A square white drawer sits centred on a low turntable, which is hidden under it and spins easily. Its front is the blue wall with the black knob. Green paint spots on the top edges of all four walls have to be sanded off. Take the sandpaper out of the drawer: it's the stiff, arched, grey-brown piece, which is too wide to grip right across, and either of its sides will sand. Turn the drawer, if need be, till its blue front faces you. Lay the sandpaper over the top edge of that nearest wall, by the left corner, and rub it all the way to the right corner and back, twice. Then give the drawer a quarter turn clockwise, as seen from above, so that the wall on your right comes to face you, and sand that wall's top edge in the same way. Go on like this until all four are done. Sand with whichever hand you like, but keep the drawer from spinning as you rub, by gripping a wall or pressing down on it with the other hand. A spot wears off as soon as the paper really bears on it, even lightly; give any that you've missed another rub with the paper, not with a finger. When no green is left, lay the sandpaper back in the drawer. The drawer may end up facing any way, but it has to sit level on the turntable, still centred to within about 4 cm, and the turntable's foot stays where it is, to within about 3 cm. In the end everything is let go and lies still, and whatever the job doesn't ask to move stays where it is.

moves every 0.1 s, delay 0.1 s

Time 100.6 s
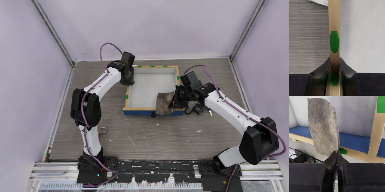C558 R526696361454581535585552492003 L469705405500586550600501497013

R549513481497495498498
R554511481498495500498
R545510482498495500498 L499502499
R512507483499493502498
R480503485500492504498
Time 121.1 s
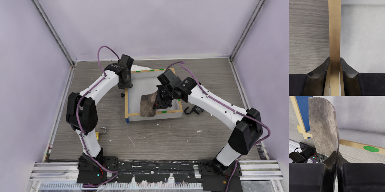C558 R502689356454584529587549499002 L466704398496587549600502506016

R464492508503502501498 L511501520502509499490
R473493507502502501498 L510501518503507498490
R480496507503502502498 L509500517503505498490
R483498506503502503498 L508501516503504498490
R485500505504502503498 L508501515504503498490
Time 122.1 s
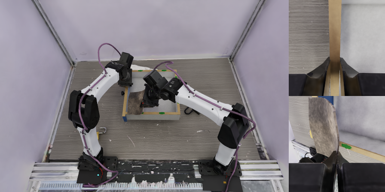C558 R487688358450580533585553500002 L467704401499588548600502497016

R492507502 L505500511504500498490
R495506503 L505500510503499498490
R497505503 L505500510503499498490
R497506502 L505500509503499498490
R497506502 L505500508503498498490
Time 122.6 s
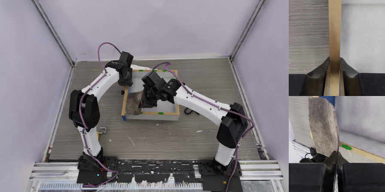C558 R486689358449579533584554501002 L467704402501588548600502495016

R497505501 L504500507503497498490
R498504500 L504500507503497498490
L504500507503497498490
L504500507503497498490
L504500507503497498490
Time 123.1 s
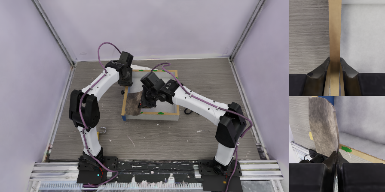C558 R485690358450580534585553501002 L467704402501588548600502495016

L504500507503497498490
L504500507503497498490
R501502498 L504500507503497498490
R501505497500501501498 L504500507503497498490
R500504497 L504500507503497498490
R500502496 L504500507503497498490
R498497497502500502498 L504500507503497498490
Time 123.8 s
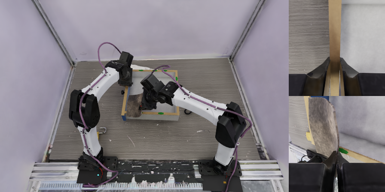C558 R485694357451581533586552499002 L467704402501588548600502495016

R498495498502500502498 L504500507503497498490
R499495499502500502498 L504500507503497498490
R499495500502501503498 L504500507503497498490
R500496500502501503498 L504500507503497498490
R501498499 L504500507503497498490
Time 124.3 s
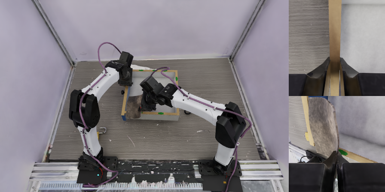C558 R485696357451580533585552499002 L467704402501588548600502494016

R500500500500500500498 L504500507503497498490
L504500507503497498490
L504500506503497498490
L504500506503497498490
R516500499499500496498 L504500506503497498490
R531500498497501492498 L504500506503497498490
R545500497496501489498 L504500506503497498490
R545500494496501489498 L504500506503497498490
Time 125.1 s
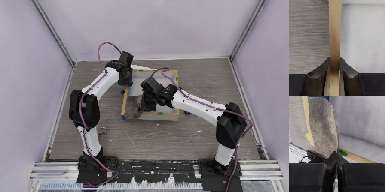C558 R485696357450580534585553499002 L467704402501588548600502494016

R555500493497500490498 L504500506503497498490
R557501491498499492498 L504500506503497498490
R562501490498498494498 L504500506503497498490
R553501491499498495498 L504500506503497498490
R551501490498497496498 L504500506503497498490
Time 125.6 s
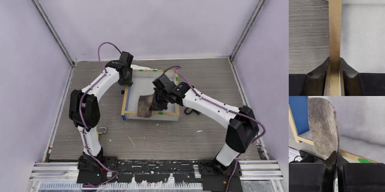C558 R501695357456583534588548495003 L467704402501588548600502494016

R549501488499496496498 L504500506503497498490
R554501488498496497498 L504500506503497498490
R548501488498496497498 L504500506503497498490
R547501488498496497498 L504500506503497498490
R546501486498495498498 L504500506503497498490
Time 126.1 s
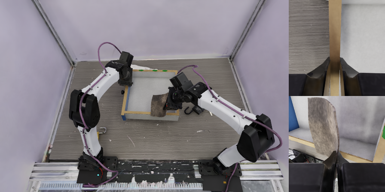C558 R518695357458584534588546493003 L467704402501588548600502494016

R550501485498495498498 L504500506503497498490
R545501486498495498498 L504500506503497498490
R543499485499494500498 L504500506503497498490
R542498485500493503498 L504500506503497498490
R547496484501494505498 L504500506503497498490
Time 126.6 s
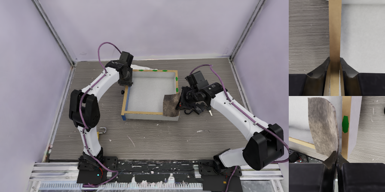C558 R534695357459584534589546493003 L467704402501588548600502494016

R536495485501494504498 L504500506503497498490
R503492486502492506498 L504500506503497498490
R472490488502491508498 L504500506503497498490
R461490489502491509498 L504500506503497498490
R456491494502495508498 L504500506503497498490
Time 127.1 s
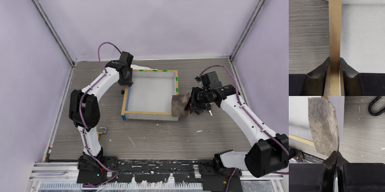C558 R542694355456583535587548496003 L467704402501588548600502494016

R455493500501499507498 L504500506503497498490
R451495503500501505498 L504500506503497498490
R460496506500502504498 L504500506503497498490
R461491511502503504498 L504500506503497498490
R459485514504504504498 L504500506503497498490
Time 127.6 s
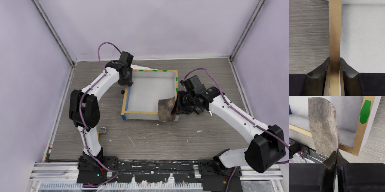C558 R525696351451582529586551500003 L467704402501588548600502494016

R452483515505504504498 L504500506503497498490
R458485512505503504498 L504500506503497498490
R459487512504503504498 L504500506503497498490
R459487512504504504498 L504500506503497498490
R452486513504503504498 L504500506503497498490
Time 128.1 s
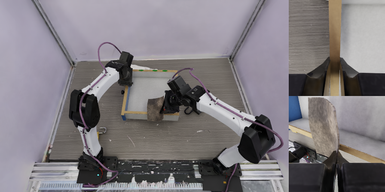C558 R511696353452582530586551500003 L467704402501588548600502494016

R458486510504502504498 L504500506503497498490
R459487511503503504498 L504500506503497498490
R459486511503504504498 L504500506503497498490
R452486511503503504498 L504500506503497498490
R459487508503502504498 L504500506503497498490
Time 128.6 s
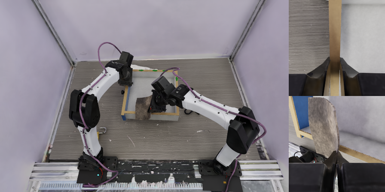C558 R495696354452582532586551500002 L467704402501588548600502494016

R460491508501503501498 L504500506503497498490
R461492509500503498498 L504500506503497498490
R463492509500503497498 L504500506503497498490
R493499503499503495498 L504500506503497498490
R526504497497503493498 L504500506503497498490
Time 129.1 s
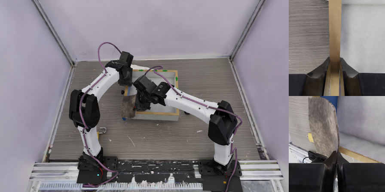C558 R477695357452582532586551501002 L467704402501588548600502494016

R540502498497503493498 L504500506503497498490
R553502496497502493498 L504500506503497498490
R559501496498501493498 L504500506503497498490
R564501494499500494498 L504500506503497498490
R554501494499499495498 L504500506503497498490
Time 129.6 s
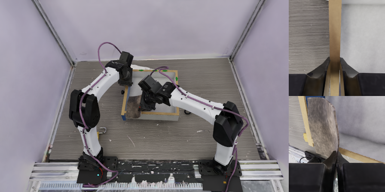C558 R487696357455583533587548496003 L467704402501588548600502494016

R552501493499498496498 L504500506503497498490
R551501492499497496498 L504500506503497498490
R555501491499497497498 L504500506503497498490
R549501491499497497498 L504500506503497498490
R548501491499496497498 L504500506503497498490
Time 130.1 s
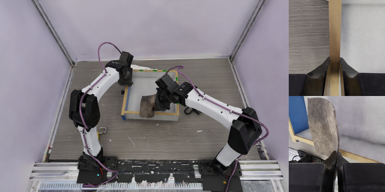C558 R505695357457584534588547494003 L467704402501588548600502494016

R548501489499496497498 L504500506503497498490
R553501488499496497498 L504500506503497498490
R547501488499496497498 L504500506503497498490
R546501487498495497498 L504500506503497498490
R545501487498494498498 L504500506503497498490
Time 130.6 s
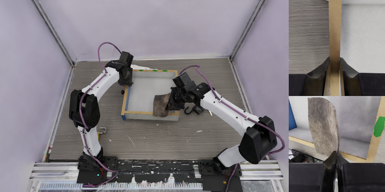C558 R521695357459584535588546493003 L467704402501588548600502494016

R550501486498495499498 L504500506503497498490
R544501486498495499498 L504500506503497498490
R543499484499494501498 L504500506503497498490
R541497485500493504498 L504500506503497498490
R537496485501493505498 L504500506503497498490
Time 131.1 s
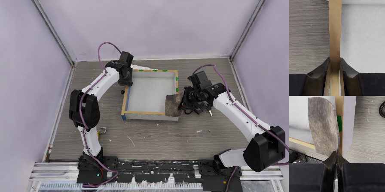C558 R537695357459584535588546493003 L467704402501588548600502494016

R509493486502493506498 L504500506503497498490
R477491487502492507498 L504500506503497498490
R454489489502491509498 L504500506503497498490
R459490494502495509498 L504500506503497498490
R460491500501499507498 L504500506503497498490
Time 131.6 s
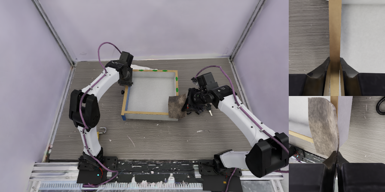C558 R538694354454582533587549499003 L467704402501588548600502494016

R458494505501501505498 L504500506503497498490
R452495506500501504498 L504500506503497498490
R459491508502502504498 L504500506503497498490
R460485513504504505498 L504500506503497498490
R459484514505504505498 L504500506503497498490
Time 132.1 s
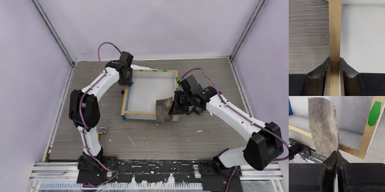C558 R523696352451582529586551500003 L467704402501588548600502494016

R452485513504503504498 L504500506503497498490
R458487512504503504498 L504500506503497498490
R459487512504503504498 L504500506503497498490
R459486512504504504498 L504500506503497498490
R452485512504503504498 L504500506503497498490
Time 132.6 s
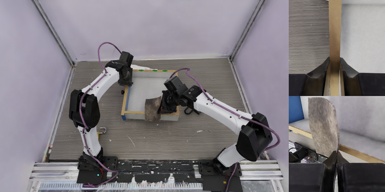C558 R508696353452582530586551500003 L467704402501588548600502494016

R458486511503502504498 L504500506503497498490
R460487510503503504498 L504500506503497498490
R464487510503503504498 L504500506503497498490
R464486510503503504498 L504500506503497498490
R467487508503502503498 L504500506503497498490
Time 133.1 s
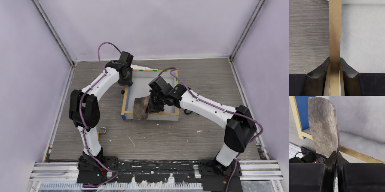C558 R493696354452582531586551500003 L467704402501588548600502494016

R473488508503502503498 L504500506503497498490
R481488507502502503498 L504500506503497498490
R484480505500502500498 L504500506503497498490
R484471505498502497498 L504500506503497498490
R488473504499502497498 L504500506503497498490
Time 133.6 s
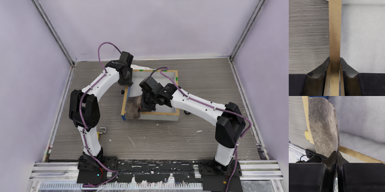C558 R483694356452581533586551500003 L467704402501588548600502494016

R496483499499502497498 L504500506503497498490
R507497495497502496498 L504500506503497498490
R508499496497501497498 L504500506503497498490
R504496498 L504500506503497498490
R502495500 L504500506503497498490
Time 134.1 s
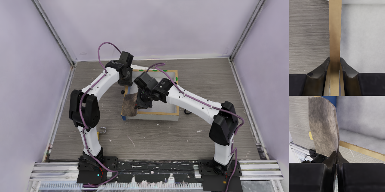C558 R481690356454583532587549498002 L467704402501588548600502494016

R501494501 L504500506503497498490
R500494502 L504500506503497498490
R500496502 L504500506503497498490
R500498501 L504500506503497498490
L504500506503497498490
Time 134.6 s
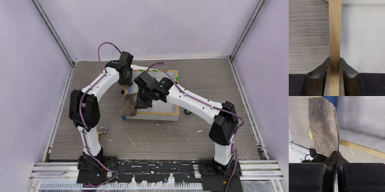C558 R481689356454583532587549498002 L467704402501588548600502494016

L504500506503497498490
R514499499 L506500511503505498490
R528499499 L507500515503512498490
R543498498501500500498 L510500520503518498490
R551493498 L512500523502522498490
R543487497504498503498 L512500520502521498490
R540486497505496504498 L514500520501522498490
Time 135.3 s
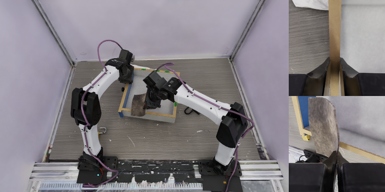C558 R494690357458585532589546493002 L469704407508587549598502480016

R540492496504495503498 L515501519501522498490
R539498496502495502498 L515501518500521499490
R541497496502495502498 L519501520500522499490
R542497495503495502498 L522501521500522499490
R539498493502495502498 L521501520499520499490
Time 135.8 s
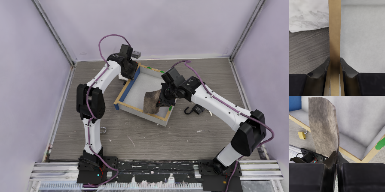C558 R509688358457583534587548493002 L474704415521586546590501457016

R538498492502495501498 L520501516499515498490
R537499492502494501498 L518501513499510498490
R527503490500494500498 L513501507499505498490
R516504488499494500498 L509501504
R505504488499494500498 L505502501499498498540
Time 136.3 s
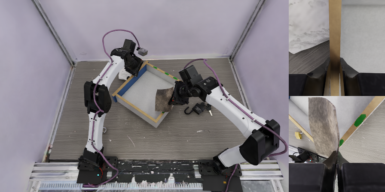C558 R523686360456582537587550494002 L479704421530587540579501439016

R500505488499494500498 L504501501499497498540
R501505489499495500498 L504501501500497498535
R501505490499496500498 L503495501501497498500
R501503491500496500498 L502488502503498498500
R500500494 L501488501503499498500
